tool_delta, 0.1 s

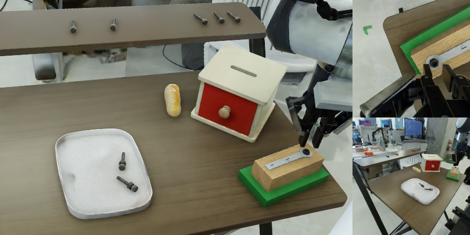R 341 606 720, 1 100 0, -100 1 -3, 24. Camera 690, 9 63 77, 99 -15 0

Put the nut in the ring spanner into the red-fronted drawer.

R499501502500500500499
